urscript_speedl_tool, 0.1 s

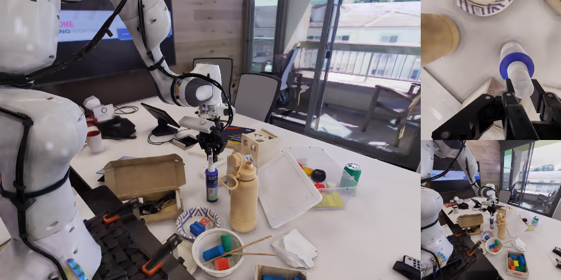R -3 462 782, 2 100 -8, -76 7 64, 24. Camera 652, -1 44 90, 100 2 0

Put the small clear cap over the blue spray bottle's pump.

speedl(in_tool([-0.004, 0.003, 0.032, 0.00, 0.00, 0.00]), a=5)
rq_move(255)
